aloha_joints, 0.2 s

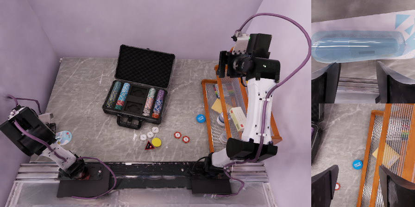R joints -8 84 112 -71 -11 -10, 334 -328 366, 74 9 -67, 11 -99 -1, 59. L joints 48 95 50 -47 -2 38, 130 491 15, -2 -1 -100, 19 -98 1, 52. Camera -187 -1 951, 52 -4 -85, -1 -100 4
[0.846, 1.654, 0.874, -0.818, -0.031, 0.661, 0.61, -0.142, 1.475, 1.954, -1.239, -0.189, -0.173, 0.69]

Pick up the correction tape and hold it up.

[0.825, 1.661, 0.903, -0.817, -0.023, 0.639, 0.60, -0.124, 1.480, 1.954, -1.227, -0.182, -0.160, 0.69]
